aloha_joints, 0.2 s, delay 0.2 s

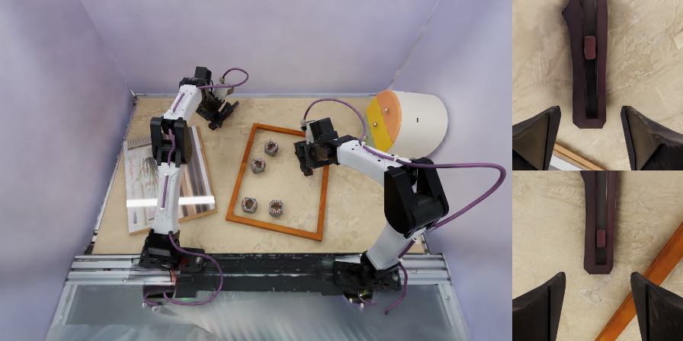R joints 26 103 67 -23 3 4, 365 -132 61, 46 17 -87, 36 -93 1, 61. L joints -2 150 138 -55 12 28, 564 263 30, 35 -23 -91, -54 -84 0, 58. Camera -118 30 856, 48 4 -88, 9 -100 0
[-0.038, 2.620, 2.407, -0.964, 0.216, 0.483, 0.67, 0.460, 1.805, 1.163, -0.401, 0.051, 0.067, 0.71]

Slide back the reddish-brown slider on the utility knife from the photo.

[-0.034, 2.596, 2.323, -0.898, 0.212, 0.503, 0.67, 0.459, 1.752, 1.199, -0.450, 0.057, 0.063, 0.72]
